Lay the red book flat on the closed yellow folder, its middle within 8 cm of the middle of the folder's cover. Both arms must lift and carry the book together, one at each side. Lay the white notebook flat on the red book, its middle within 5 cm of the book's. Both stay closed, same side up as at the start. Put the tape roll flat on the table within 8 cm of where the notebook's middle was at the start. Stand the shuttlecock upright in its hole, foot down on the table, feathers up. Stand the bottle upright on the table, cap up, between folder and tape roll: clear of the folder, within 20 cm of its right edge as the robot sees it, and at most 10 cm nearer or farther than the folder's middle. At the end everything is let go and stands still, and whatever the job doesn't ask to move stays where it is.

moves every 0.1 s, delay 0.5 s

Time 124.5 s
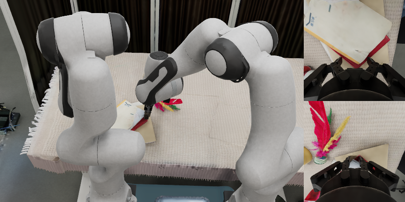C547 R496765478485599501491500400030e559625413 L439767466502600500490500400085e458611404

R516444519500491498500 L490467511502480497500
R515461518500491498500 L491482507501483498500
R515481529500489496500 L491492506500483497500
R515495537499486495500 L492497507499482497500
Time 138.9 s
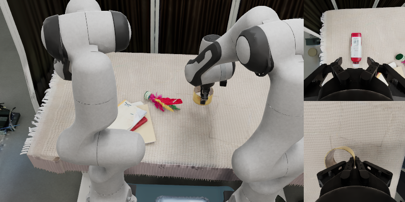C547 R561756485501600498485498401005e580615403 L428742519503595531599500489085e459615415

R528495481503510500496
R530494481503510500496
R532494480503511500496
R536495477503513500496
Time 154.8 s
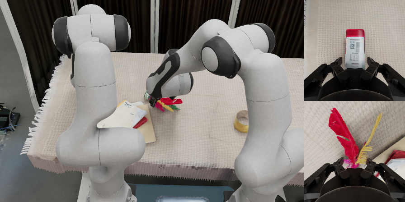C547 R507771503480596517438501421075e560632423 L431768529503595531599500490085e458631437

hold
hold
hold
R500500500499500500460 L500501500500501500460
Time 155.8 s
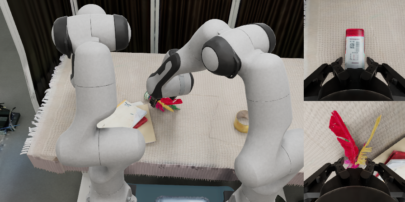C547 R508771502480597517439501421063e560632422 L431768529503595531599500489074e458630437

R499500500500500500476 L501502501499500500460
R500500500500500500485 L501502501499500500460
R500500501500500500491
R500500501500500500492
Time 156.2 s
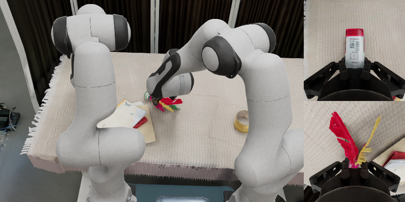C547 R508771502480597516439500421024e560632422 L431768529503595531599500489051e458630437

R500500501500500500492
hold
hold
hold
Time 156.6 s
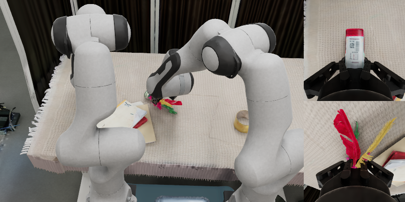C547 R508771502480597516439500421008e560632422 L431768529503595531599500489051e458630437

hold
R500492501 L500493501
R500483501 L500485501
R500468501 L500469501
R500456501 L500453501
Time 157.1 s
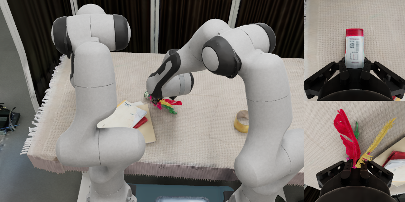C547 R508771502480597516439500421007e560632422 L431768529503595531599500489051e458630437

R502463500 L499455501
R503476498 L499461501504499500490
R504491496 L499472498504499499490
R504502494 L498481496503499500490
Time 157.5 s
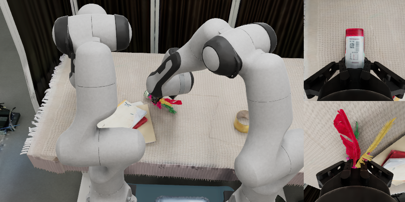C547 R507768502479597516439500421007e561630421 L431768529503596528599500488051e459629436

R504505495 L498485496
R502504497 L498485497
L498485499
R499499502 L498487500
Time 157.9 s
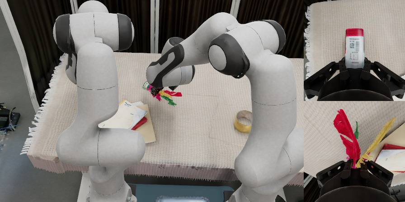C547 R507757503478596516439500421007e563626417 L432760530504596528599500488051e460627433

R499498502 L498491500
R499498503 L498497500
R499498503 L498501500
R499499502 L499504501
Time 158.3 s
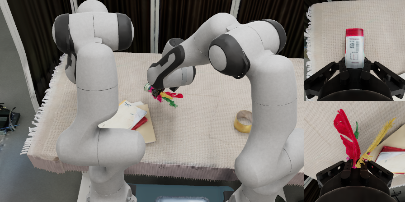C547 R508759501480597515439500421007e563626416 L432758529504596529599500488051e460625431

L499504502
L499503503
L500502503
L500503503
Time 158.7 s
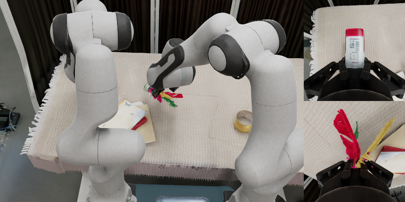C547 R508759502480597516439500421007e562626416 L431755528504595531599500489051e460624429

L500503503
L500503503
L500502503
L500501503
L500500503
L499500503
L499500502
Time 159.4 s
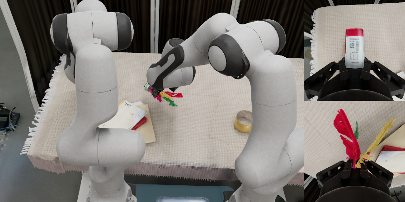C547 R507759502480597516439500421007e562626416 L431756528503595531599500489051e460624429

hold
hold
hold
hold
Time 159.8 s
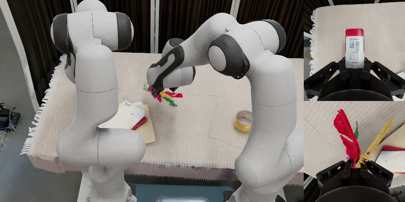C547 R507759502480597516439500421007e562626416 L431756529503595531599501489051e460624430

hold
R509498497497501498493 L509493495496499498490
R518496493494501495493 L516487489493497497490
R530493489489502491493 L526478483489495496490
R538489485486503489493 L533469477486494495490
R538486485485504489493 L535464474486493494490
R538484486485504488493 L536462471485493494490
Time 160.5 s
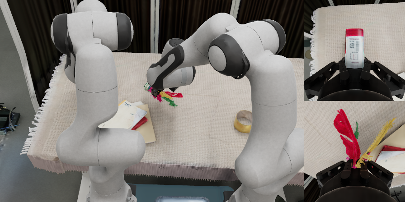C547 R508759502481597516438500421007e563625415 L432756529503596529599500489051e461624429

R538484486485504488493 L536464469484492494490
R536486486485504488493 L534467469484492494490
R537486486484504488493 L535471468483492494490
R539486485484504487493 L536474467482492494490
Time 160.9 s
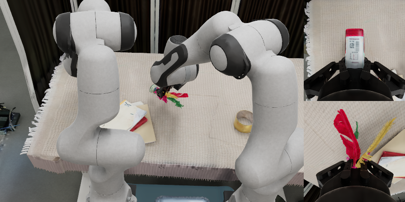C547 R519757498491600504436497423007e564624414 L440751525506598517600495495051e463621425

R535487487485503488493 L533478470484493495490
R536486487485504488493 L534482469483493495490
R538486486484504487493 L537484468482492495490
R534487489485504489493 L533487471483493495490
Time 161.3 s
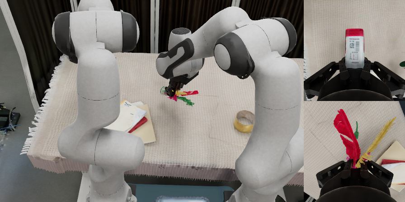C547 R529755494502600492433495426007e566622412 L450743519510599504599490502051e465618420

R536487489484504488493 L536489471483493494490
R538488489483504488493 L539491470482492494490
R534491492485503489493 L537493473484493494490
R536492492484504488493 L541495474483493493490
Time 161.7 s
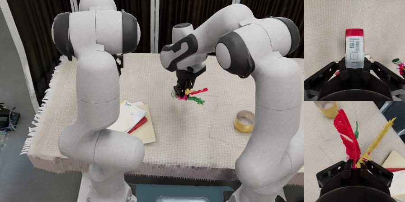C547 R541751489514596477429493430007e568622412 L460739512516598489598486512051e465616417

R538491491483504487493 L543497473482492492490
R533492492484504489493 L539498476483493493490
R535491492484504489493 L540499476482492493490
R537490491483504488493 L543499474481492493490
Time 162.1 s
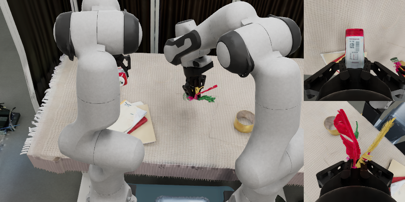C547 R554747484525589461425492435007e568623414 L470737503521594474596485522051e467616417

R533491492484504489493 L539498477483493493490
R535490492483504488493 L541497475482493493490
R537490491482504488493 L543496474481492492490
R532491492484504489493 L540495476482493493490
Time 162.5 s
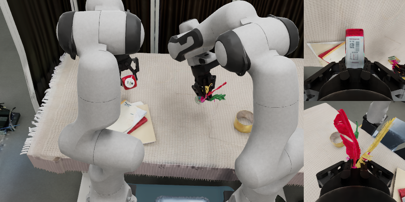C547 R564745480532580450422493438007e568625417 L479737497527589463594483530051e468617419

R534491492484504489493 L541495475482493493490
R536489491482505488493 L543495474481492492490
R532489492484504490493 L540494476482493493490
R534490492483505489493 L542494474481492493490
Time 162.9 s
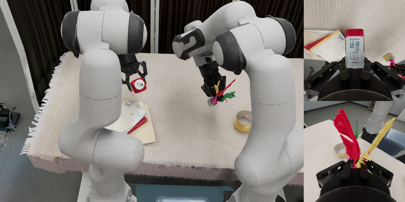C547 R576741476539568438418494443007e568628421 L489738491535581452591484539051e470619422

R536490491482505489493 L544494473480492492490
R530491492484504491493 L539493476482493492490
R527497494485504492493 L540493474481493492490
R523501495486503494493 L542493473480492492490
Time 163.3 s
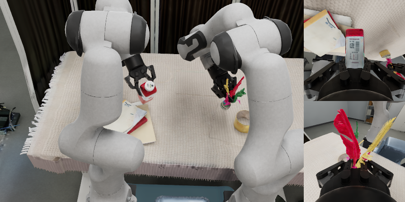C547 R588738472544553427415497447007e568632426 L499739484543570443587486548051e471621425

R517502497488503496493 L538492476482493493490
R511512500490502498493 L539494474481493492490
R506521501492502499493 L541495471480492492490
R502517503493501500493 L532494476483494493490
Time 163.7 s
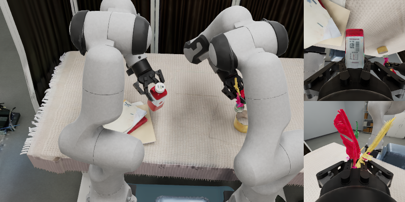C547 R600736468546536419413502451007e568637431 L511740478552557436582490557051e473624429

R500524504494501501493 L528500478485495493490
R498528505496501502493 L523502481487495494490
R498525505497501503493 L519501485489496495490
R497526504498501503493 L514503487491497495490
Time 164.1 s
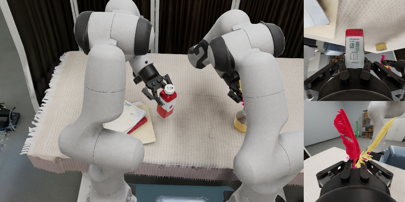C547 R604739467546530416412503452007e568641434 L520740473558546433578495563051e475627432

R496525504498502503493 L511503490493497496490
R495524504498502504493 L509503493495498496490
R494522504499503504493 L508502494496498496490
R493520503499503504493 L508501496497498496490
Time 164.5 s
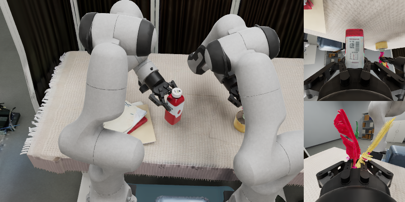C547 R605745466548526416413503451007e567646437 L527744469562538431575499566051e476630435

R493518503499503504493 L508502497497498496490
R493517503499503504493 L508502498498499495490
R493517503499503504493 L507502498498499495490
R493517503499503503493 L507503498498499495490
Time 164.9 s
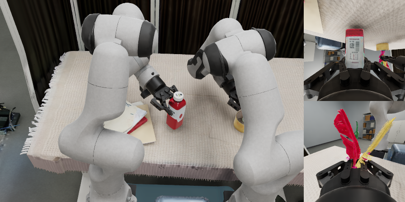C547 R605751467549525416413503451007e566650439 L527748467562535430574502567051e477632437

R493515502499503503493 L507501498498499495490
R493513502499503503493 L507500498499499496490
R493510502499504504493 L507500498499499496490
R493508502499504504493 L507500498499499496490
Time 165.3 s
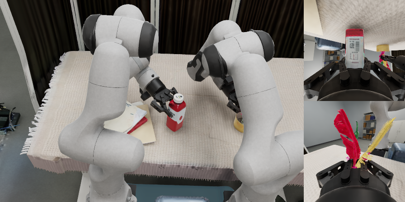C547 R605754467549525416413503450007e566652441 L528750466562534430574502567051e478633439

R493507502499504504493 L507500498499499496490
R493507502499503503493 L507500498499499496490
R495506502499502503493 L506499498499499496490
R497504501 L505499497
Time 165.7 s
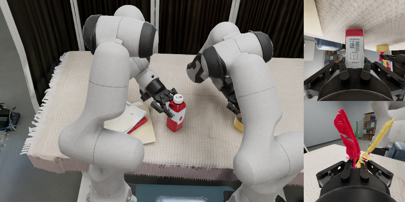C547 R605756467549525416413503450007e566653441 L528750467563534430574502567051e478634439

R498501500 L503499498
L501499498
L500499498
hold
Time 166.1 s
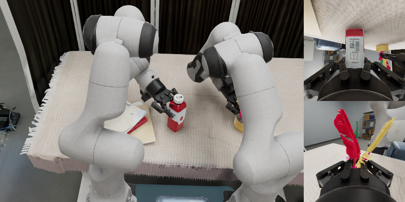C547 R604757467546527416412502452007e567654442 L529751467564532430573500568051e478634440

hold
hold
hold
hold
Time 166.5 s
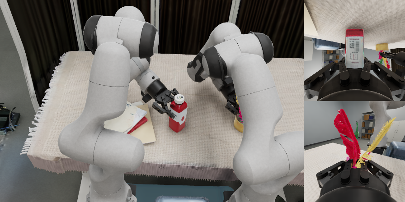C547 R604757468546526415412500453007e567655442 L529751466565531431573500568051e478635440

hold
R500500499500500500540 L499499499499500501532
R500500499500500500540 L499499499499500501532
R500500500500500500540 L499499500499500501532
R502499501500500499540 L499500500500500501526
R503498501500500499532 L499501502500500501517
